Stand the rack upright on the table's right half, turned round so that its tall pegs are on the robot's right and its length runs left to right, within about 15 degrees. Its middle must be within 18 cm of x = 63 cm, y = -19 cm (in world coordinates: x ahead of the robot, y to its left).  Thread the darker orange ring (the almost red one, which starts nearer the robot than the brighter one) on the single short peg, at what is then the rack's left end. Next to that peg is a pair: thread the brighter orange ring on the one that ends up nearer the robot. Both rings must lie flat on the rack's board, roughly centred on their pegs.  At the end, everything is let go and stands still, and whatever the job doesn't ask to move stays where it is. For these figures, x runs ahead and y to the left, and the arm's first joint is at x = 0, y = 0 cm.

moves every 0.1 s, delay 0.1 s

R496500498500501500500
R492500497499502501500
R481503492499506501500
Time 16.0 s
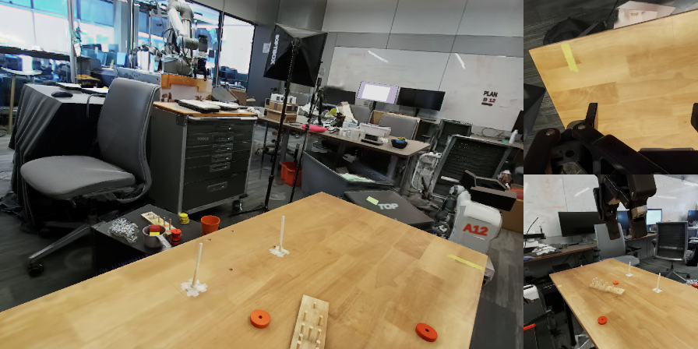C518 R635522390501598520418512445084e689428274

R470507487498510502500
R461511483497511502500
R456515482497511502500
R457516483497511502500
R457519485497511503500
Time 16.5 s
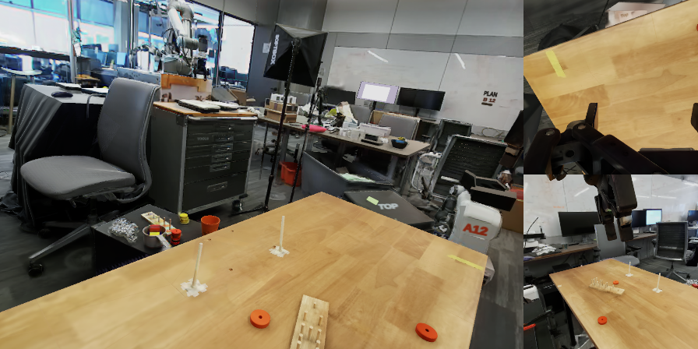C518 R624525384502598518412510453084e687427276

R457521485498511503500
R457522485498511503500
R466518489498508502500
R466519489498508502500
R465521489498509502500
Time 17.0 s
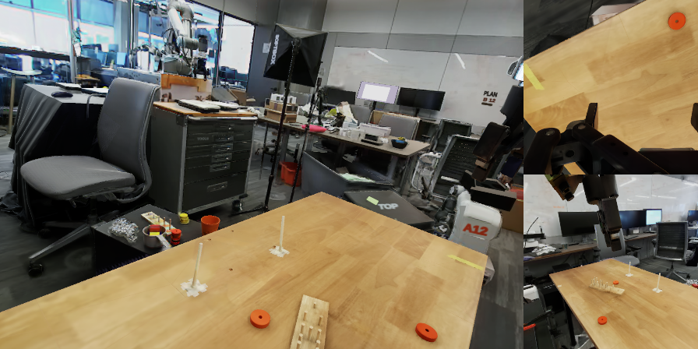C518 R611532379502599516408507462084e682425282

R460523487497510502500
R465520489497508502500
R462520489497508502500
R460521489497509502500
R456523487497510502500
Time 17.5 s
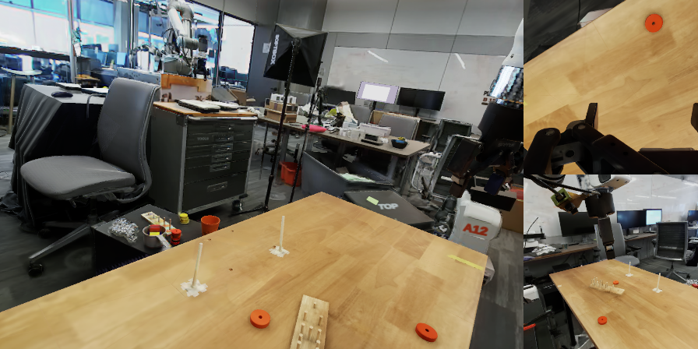C518 R598541373501599514404505472084e674423289

R462519490497508501500
R461520489497508501500
R459521489497509502500
R456524487497510502500
R462520489497509502500
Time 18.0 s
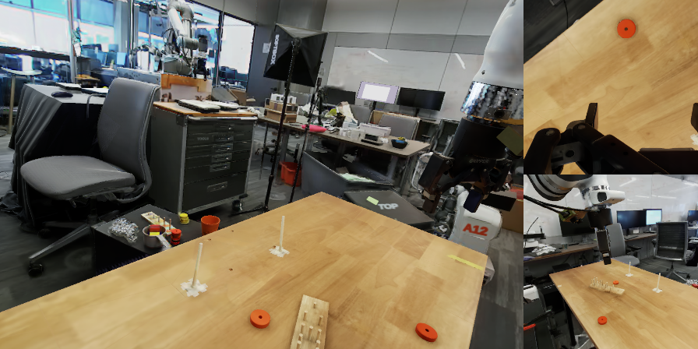C518 R587548368501599512402504479084e667422296

R461521489497509501500
R459522489497509501500
R456524488498509501500
R462521491498508501500
R462523491498508501500
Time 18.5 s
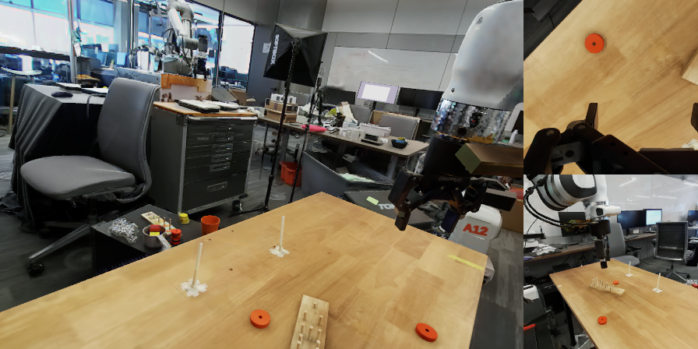C518 R574557362500600509401501490084e657423305

R460523491498508501500
R457525489498509501500
R462521491498508500500
R461523490498508500500
R459523490498508500500
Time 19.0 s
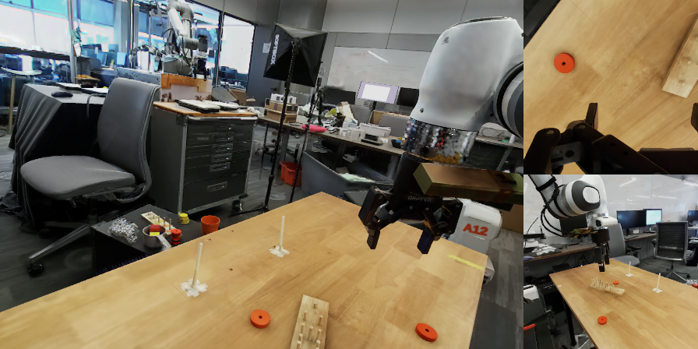C518 R562564357501600506400501499084e647427314

R456525488498509501500
R462522490499508501500
R461524490499508500500
R460525491499509500500
R459526491498510500500
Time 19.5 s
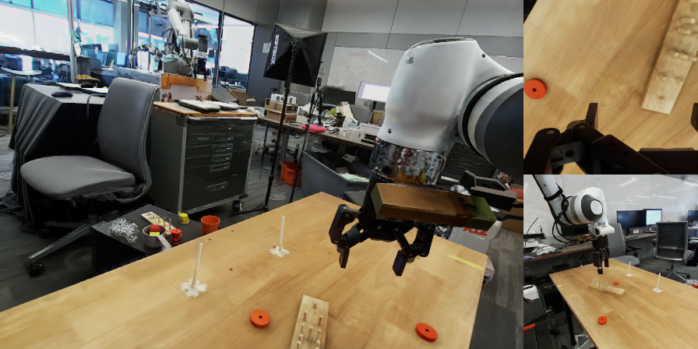C518 R551572351500600504400500507084e638431320

R466522495499508500500
R471521497499508500500
R475519500499508500500
R477517500500508500500
R479515501500507500500
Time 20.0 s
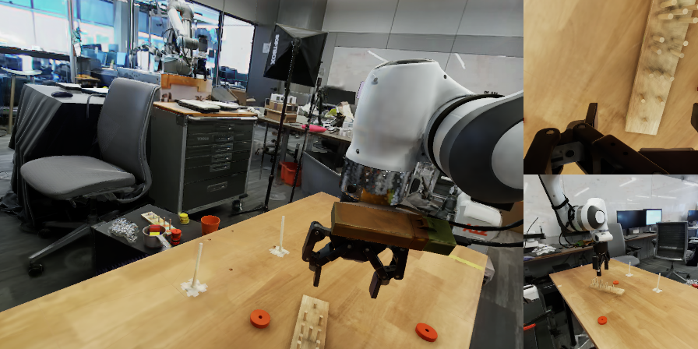C518 R542579348500600501401500516084e630437325

R482512501500506500500
R485511502500506500500
R488510503500506500500
R489510503500507500500
R489510503500507501500
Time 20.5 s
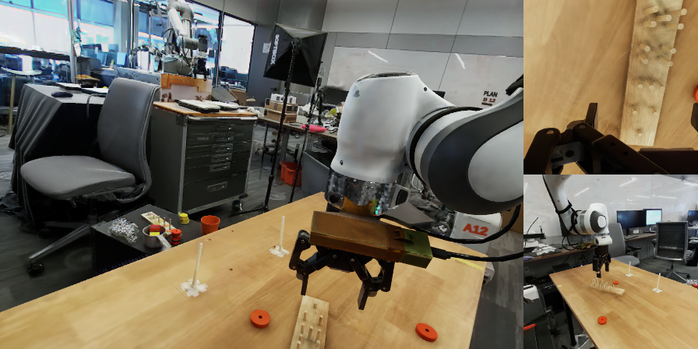C518 R539583346501600500403501522084e626440327

R490509503501506501500
R492508503500506500500
R493507503500505500500
R494505503500504500500
R494503503501503500500
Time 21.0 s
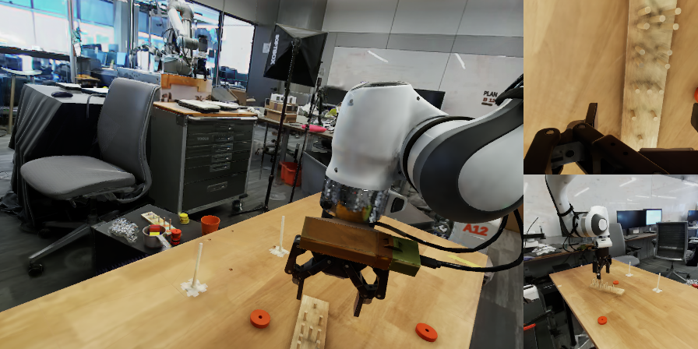C518 R538585346500600499404501527084e624442328

R494502503
R494501503
R494501503
R495501504
R496502503
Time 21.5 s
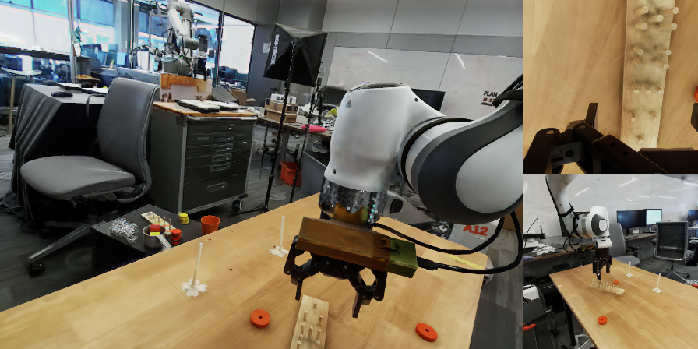C518 R537585347500600500404500528084e623442328

R497502502
R498501501
hold
hold
hold
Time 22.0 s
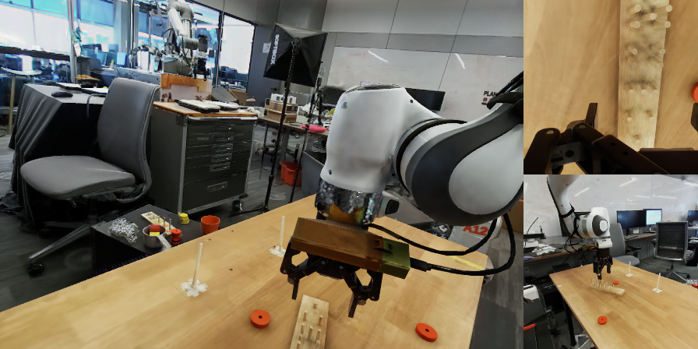C518 R536586347500600500404500529084e622443328

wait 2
R499503499
R497507498
R495517497
R492526497
R493532498
R494533499
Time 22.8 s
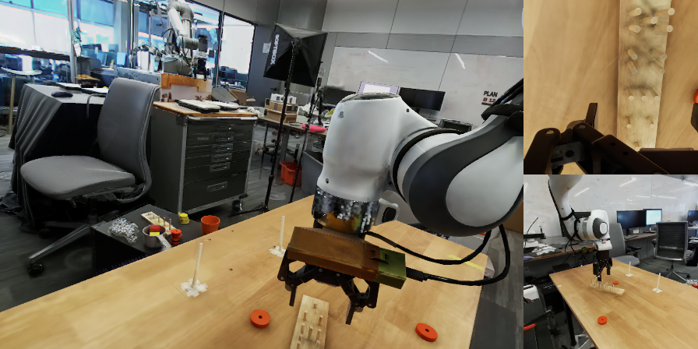C518 R535592346501600500404501529084e619446328

R495526500
R496521501
R496517502
R497514502
R497512501
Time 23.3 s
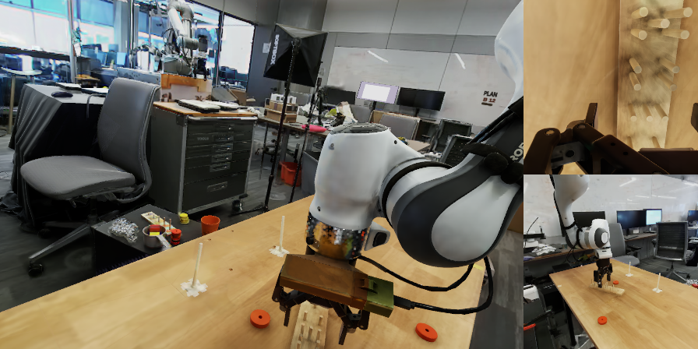C518 R535600346501600500404501529084e615451330

R497511500
R497508500
R497507500
R498508501
R498508501
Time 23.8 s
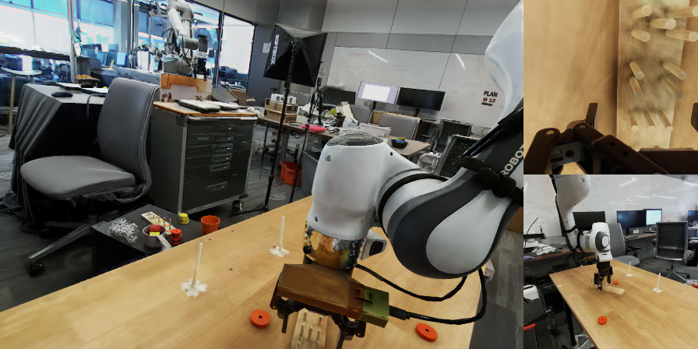C518 R534603346501600500404501529084e613453331

R498506501
R498504500
R498502500
hold
hold
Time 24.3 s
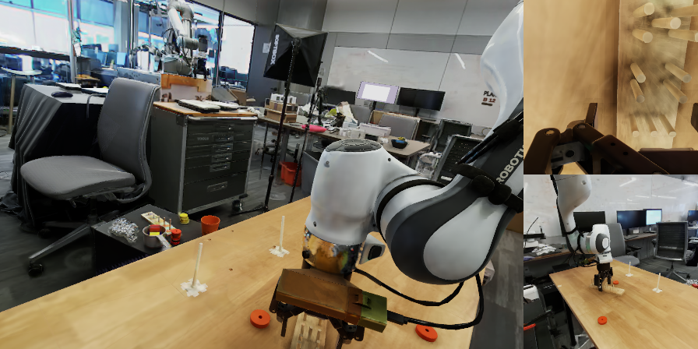C518 R534604346501600500404501529084e613454331

hold
hold
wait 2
R500500500500500500460
R500500500500500500460
R500500500500500500460
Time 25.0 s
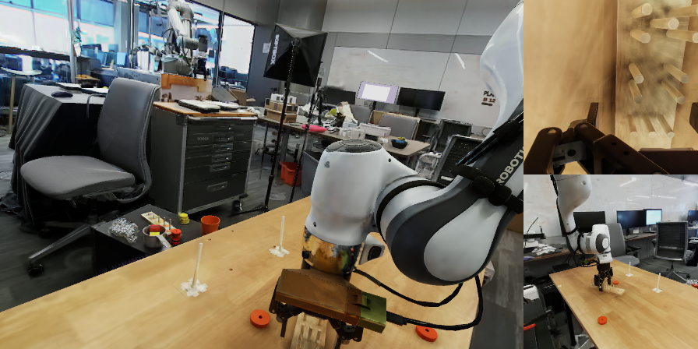C518 R534605346500600500404500529073e612455331

R500500500500500500460
R500500500500500500460
R500500500500500500460
R500500500500500500460
R500500500500500500460
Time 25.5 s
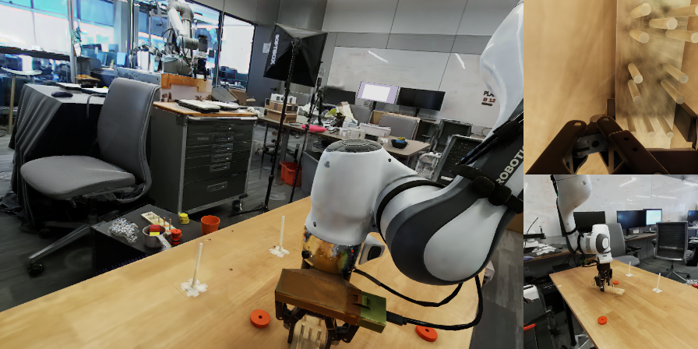C518 R534605346500600500404500529054e613454331

R500500500500500500460
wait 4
R500495500
R500491500
R502482503500497500490
R504474505500493500490
R513471515499487500490
R523470525499481499490
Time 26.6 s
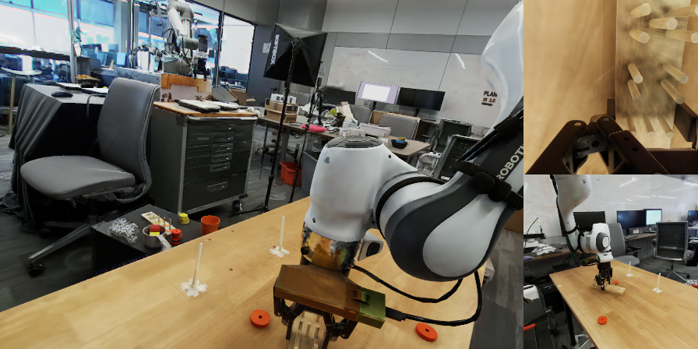C518 R533601349499600501403498523054e615453332

R533476533499479498490
R539482536499478498490
R541487534498478498490
R540490532498478498490
R538490531498478499490
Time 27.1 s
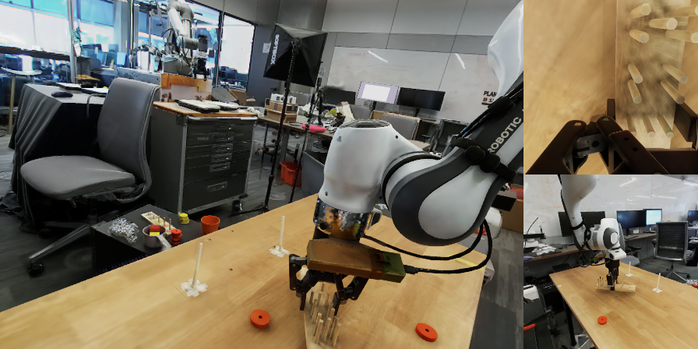C518 R543598365500600501400500499054e621450338

R537490531498479499490
R528489519498484500490
R527489520499484500490
R528489521499482500490
R530489526499480500490
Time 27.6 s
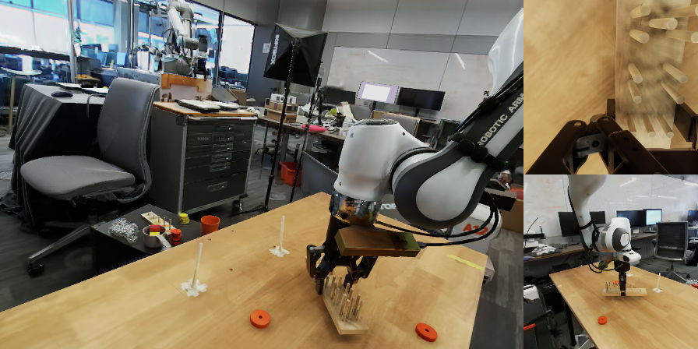C518 R551598376500600501402500481054e627450344

R526489520499484500490
R527490522499484500490
R528490523499482500490
R530490527498480500490
R525490520498484500490
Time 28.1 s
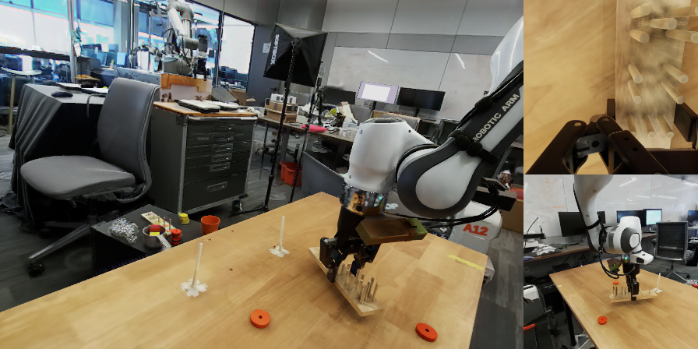C518 R561598389500600501408500461054e633450349

R525491522498484500490
R526492524499482500490
R528492528499480499490
R522493521499485499490
R521493524498484499490
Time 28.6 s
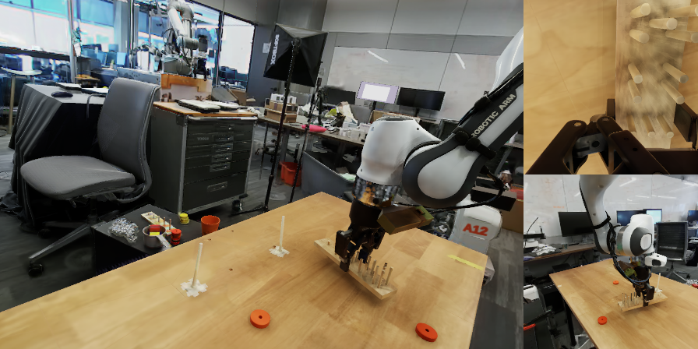C518 R569597400500600502416501446054e638450352

R521494526498482499490
R524494532498480500490
R519496525498485500490
R520497527498484500490
R520497528497483500490
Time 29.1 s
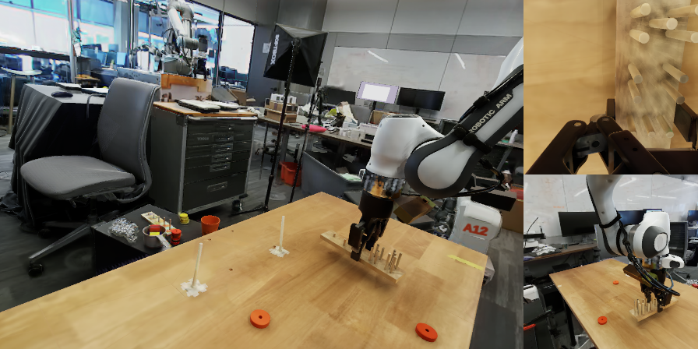C518 R578597412500600502428501431054e645451357

R522497532497480500490
R517496525498485500490
R518497527498482500490
R517497527498479500490
R514496523498480500490
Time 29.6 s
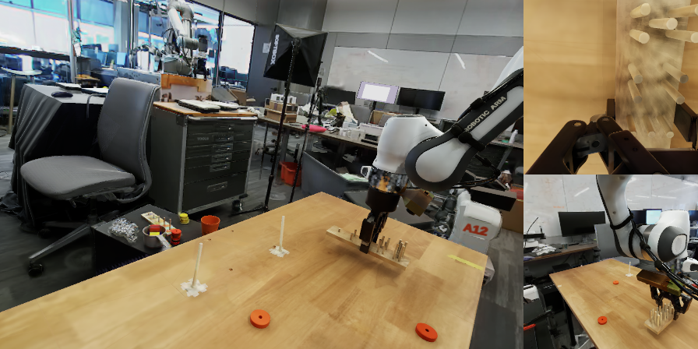C518 R586597423500600502443502418054e650453361

R512496520498478500490
R509496515497475500490
R504496508497457500490
R501496504498440500490
R499496501498429500490
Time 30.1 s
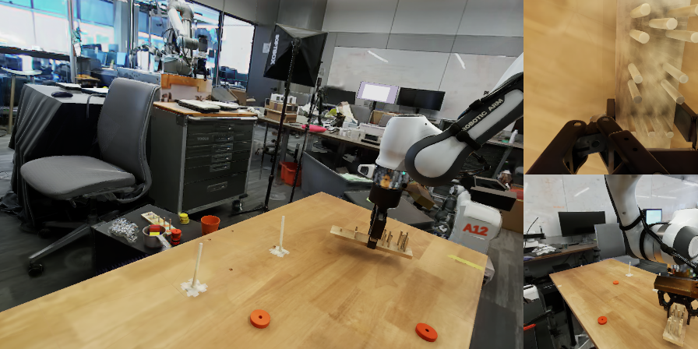C518 R590597427501600502479502402054e654456364

R499496500498424500490
R499498501498437500490
R498500501498451501490
R498505501498463501490
R498508500498470501490
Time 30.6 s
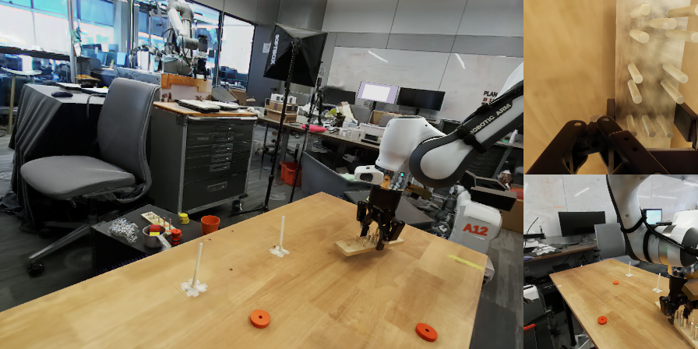C518 R591599427501600502554501416054e659459367

R497506500498479501490
R497505500498484501490
R497503501498487501490
R497502502499489501490
R498502502499490501490
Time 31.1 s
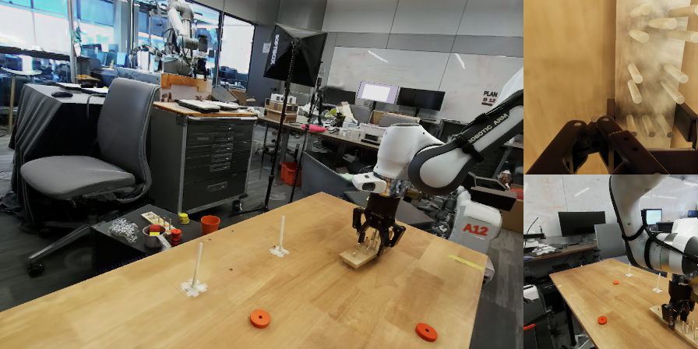C518 R591603427501600501567500425054e660462369

R498503502499492501490
R498502501499494501490
R498501502499495501490
R498500501499496501490
R498499501499496501490
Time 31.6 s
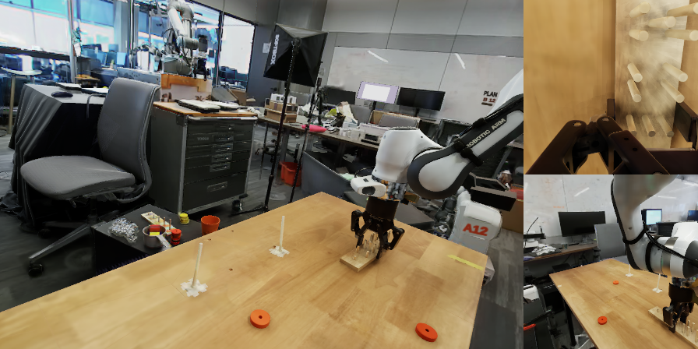C518 R591605427501600501570500428054e660464370

R498499500499496501490
R498499500499496501490
R498499500499497501490
R498499500499497501490
R499499500499497501490
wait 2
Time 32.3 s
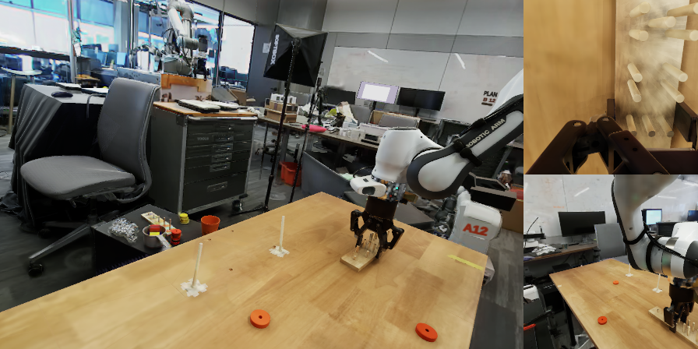C518 R590605428500600501572500430054e660464371

hold
hold
hold
hold
hold
R499499499500501500526
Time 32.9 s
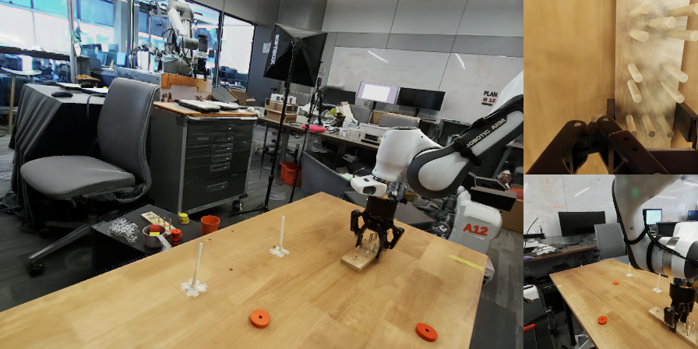C518 R590605428500600500572500431054e661465371

R500499499500501500526
R500499500500501500526
R500499500500501500521
R501499500500501500512
hold
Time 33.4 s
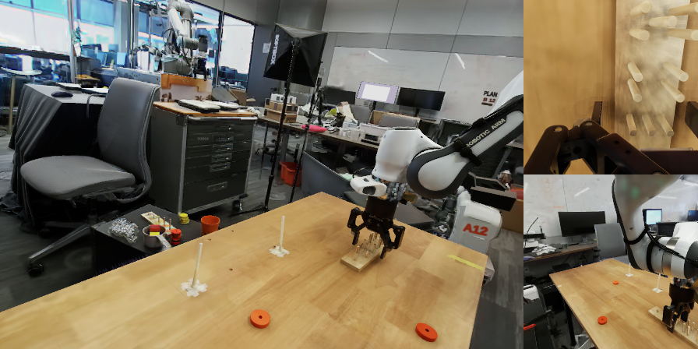C518 R590605427500600500572500431080e661465371

hold
hold
hold
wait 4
R500487500
R500476500
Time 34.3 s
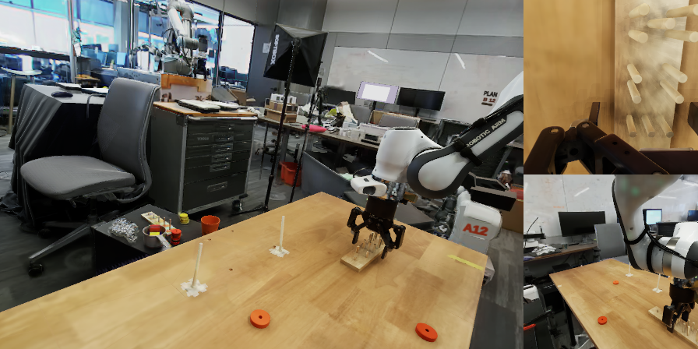C518 R590605427500600500572500430079e661464370

R501461499
R503451498
R506460485500502498500
R509473471500505498500
R510487456499509498484
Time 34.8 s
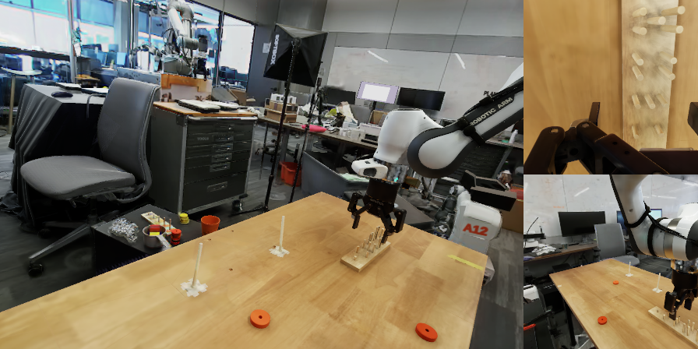C518 R588592427499600500569501427079e662458367

R511495447500512499484
R509496446500512500486
R510496446501513500495
R510494447502513500500
R509493448502513499500
